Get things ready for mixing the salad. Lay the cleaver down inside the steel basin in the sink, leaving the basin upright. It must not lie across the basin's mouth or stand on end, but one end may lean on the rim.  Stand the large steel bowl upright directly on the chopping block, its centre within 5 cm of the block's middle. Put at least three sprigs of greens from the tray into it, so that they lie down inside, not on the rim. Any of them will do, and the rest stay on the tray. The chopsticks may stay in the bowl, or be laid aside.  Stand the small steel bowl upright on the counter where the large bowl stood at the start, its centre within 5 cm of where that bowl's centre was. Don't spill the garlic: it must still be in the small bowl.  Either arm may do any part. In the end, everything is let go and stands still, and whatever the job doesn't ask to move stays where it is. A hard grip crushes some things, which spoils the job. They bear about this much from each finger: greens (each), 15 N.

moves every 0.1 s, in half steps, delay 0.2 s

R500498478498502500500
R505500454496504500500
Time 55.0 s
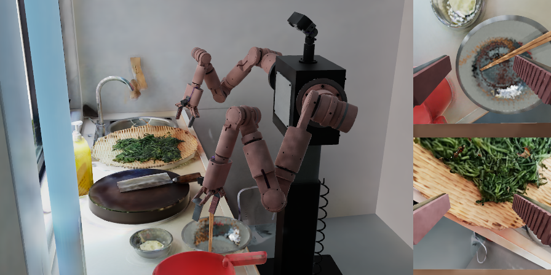C520 R474680792467594498432478570081e520651825 L498681569472596495555520581082e548654551

R506496422494506501500
R506494398492508503500e467488444
R506492380492508503500e464484434
R506492378492508501500
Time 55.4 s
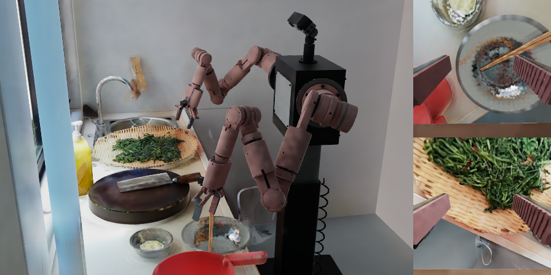C520 R474678781466594497437480575081e517651817 L498681569472596495555520581082e548654551

R509492370490508503500
R509494370490508503500
R509496370492508501495e491486407
R511498370492510501495e497482411
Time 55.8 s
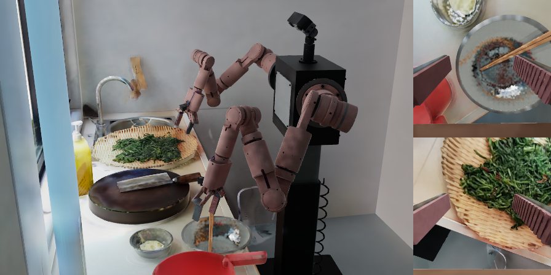C520 R474676756463593494444483581081e512649799 L498681569472596495555520581082e548654551

R511498372492510503495
R511498372490508503500
R511500372490508503500
R511502372492510503500
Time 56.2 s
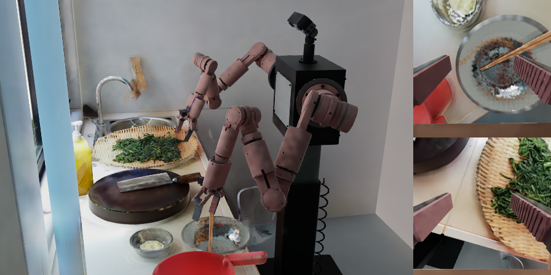C520 R474675729460591491453487587077e512646779 L498681569472596495555520581082e548654551

R513502373492510501500
R513502373490510501500
R513504373490508503495
R515506373492508503495
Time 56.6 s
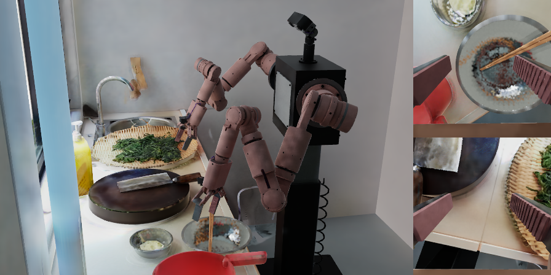C520 R475675703456589489461492592077e517642760 L498681569472596495555520581082e548654551

R514506381492510501495
R513506387492508501500
R513506415496506502500
R514504439496504500500
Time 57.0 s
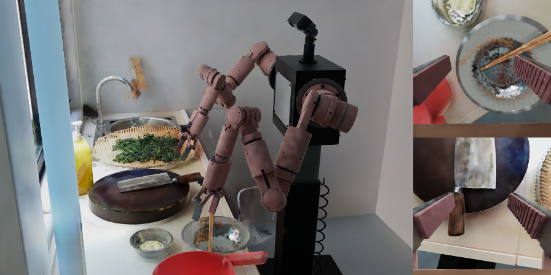C520 R475675678453587487469497595072e526635744 L498681569472596495555520581082e548654551

R509504467
R507504489
R506504497
R506504497
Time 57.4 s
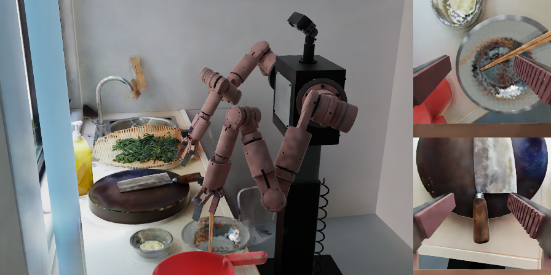C520 R476676668452587486472499596071e531629737 L498681569472596495555520581082e548654551

R506502497
R506502497
R504502498
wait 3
R500520498502500500491
R498540498502500502491
R496558500500498500483
R492568497500498500489
R488560499502500500493
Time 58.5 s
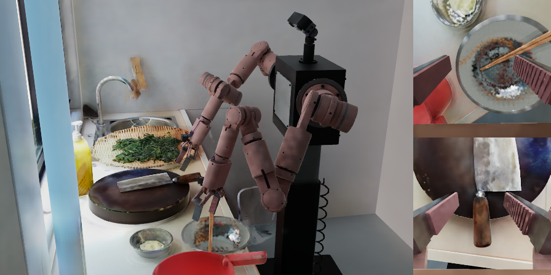C520 R476681667452586486471500596061e531630737 L498681569472596495555520581082e548654551

R486546497e489498507
R488530497e485492507
R488518501
R494510499500500500460
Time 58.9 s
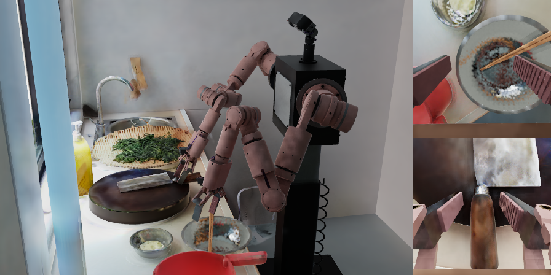C520 R474693666452587486471499596052e531632739 L498681569472596495555520581082e548654551

R500504500500500500460
R500500500500500500460
R500500502500500500473
R500500500500500500473
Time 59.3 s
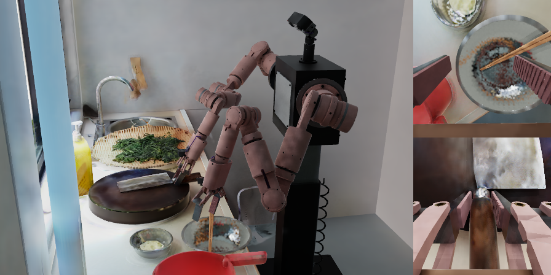C520 R473694665451586486471499596028e530632739 L498681569472596495555520581082e548654551

R500502500500500500473
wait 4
R499486506
R499474510
R494454521500502500490
R493440531500504500490
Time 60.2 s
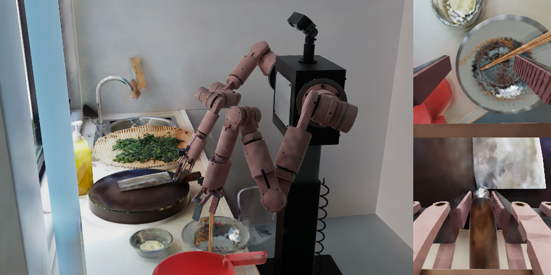C520 R473693667452587487471499596028e530632740 L498681569472596495555520581082e548654551

R489432553498506500490
R486430575498506500490
R478454602500506502490
R476478618500506502490
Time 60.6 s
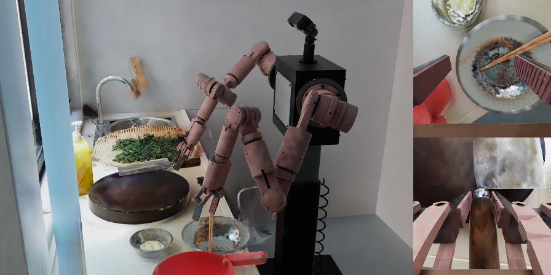C520 R471679678452587488475500597028e523634747 L498681569472596495555520581082e548654551

R475494626500508500490
R477500626500508500490
R477502628500506500490
R477502628500506500490
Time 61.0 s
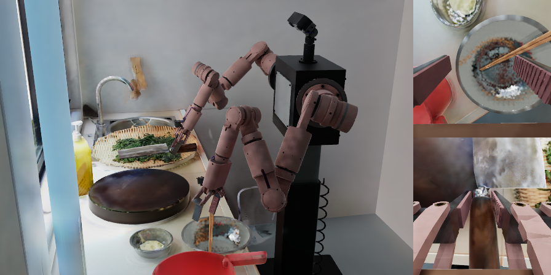C520 R468676701452587490480500598028e516640761 L498681569472596495555520581082e548654551

R477502628502508502490
R477502628502508502490
R477502628500506500490
R477502628500506500490
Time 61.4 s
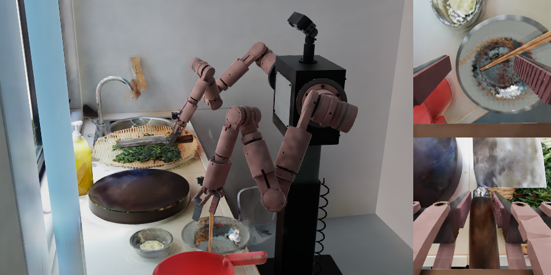C520 R463676728451587493485499599028e512646781 L498681569472596495555520581082e548654551

R479504631500508500490
R479502631502508500490
R479502631502508500490
R479502631500508500490
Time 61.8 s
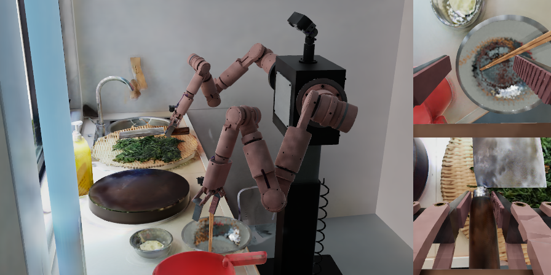C520 R459677758452587495490500599028e513649806 L498681569472596495555520581082e548654551

R481502631502508500490
R481504631502506500490
R481504631502506500490
R481502633502508498490
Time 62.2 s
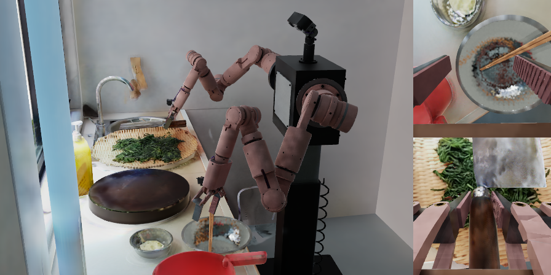C520 R454677782451587497494500600028e518648824 L498681569472596495555520581082e548654551

R481502631500508498490
R481504629500508500490
R483504629502508500490
R483502629502508500490
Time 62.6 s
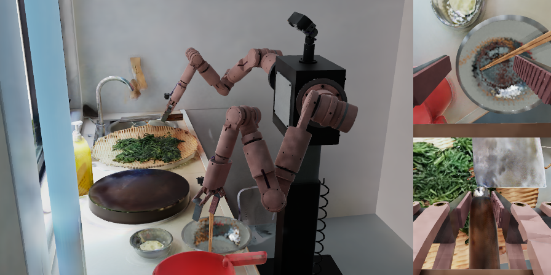C520 R450677809451587499499500600028e527646841 L498681569472596495555520581082e548654551

R483502627500508498490
R483502627498508496490
R484504619498508496490
R485502611501510494490
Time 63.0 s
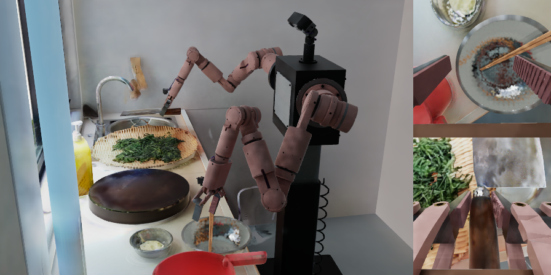C520 R446678837452588502504500600028e534644849 L498681569472596495555520581082e548654551

R487522591501508490490
R489538573499506488490
R496566542498504480490
R498586520497502474490
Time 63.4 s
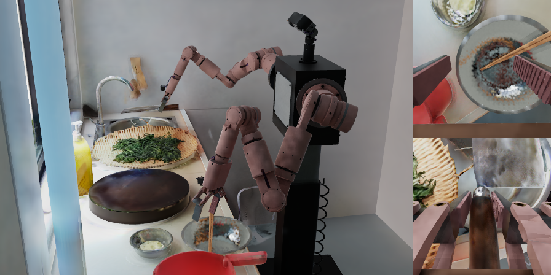C520 R443683860459591504510500599029e532638852 L498681569472596495555520581082e548654551

R499582506496500478490
R500572498498500482490
R498560496498500484490
R496548496497500488490
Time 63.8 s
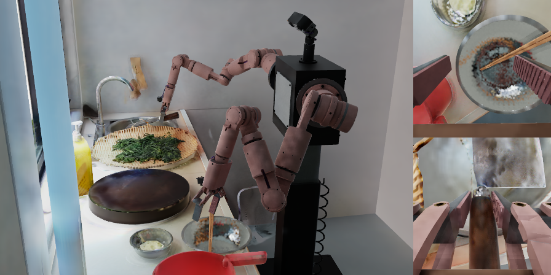C520 R443699863474596504511499599029e526635849 L498681569472596495555520581082e548654551

R499534494499498492490
R498524496499498494490
R498512498500500498522
R498500498500500500522
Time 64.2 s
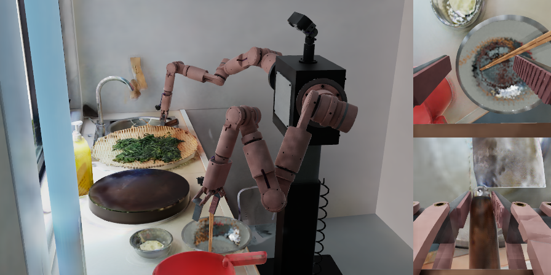C520 R444709863483598502511500599029e520634844 L498681569472596495555520581082e548654551

R500498500500500500520
R498500500500500500505
hold
hold
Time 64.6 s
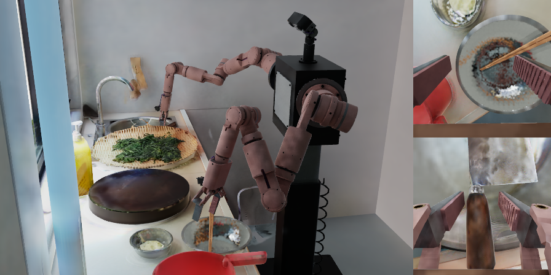C520 R443709863483599502511500599049e519634843 L498681569472596495555520581082e549654551

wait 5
R502476496500494500500 L511498495508490499500
R505454492500488502500 L521496488514478497500
R507422489499480506500 L538496480526462499493e530508483
R514398483497472506500 L549494475536450498493e545512476
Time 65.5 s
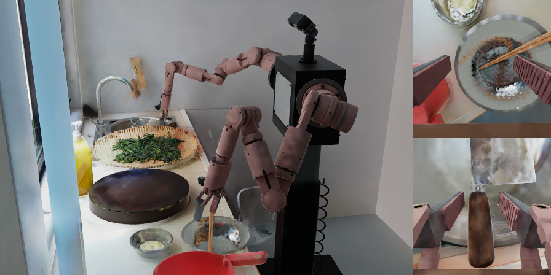C520 R443706862483598501508500600049e520632844 L500681568473596498550516585082e550655551

R514394461497466508508 L558496468539442496488
R514398437497462508508 L560498468541438496493
R517424413499462508510 L560502468543438496490e559522498
R513446393499464510507 L558504468545438496494e567520489
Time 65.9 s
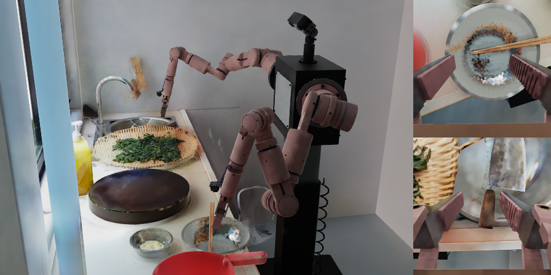C520 R446685854478597494485502599053e523628850 L511680563473595513514490599071e558658550

R514466381497466508509 L562508464543438494490
R512476377497468506506 L562510466543438494493
R513478373497468506509 L557512470541440496491e574522507
R511476372497466508506 L553516469539442496494e582520506
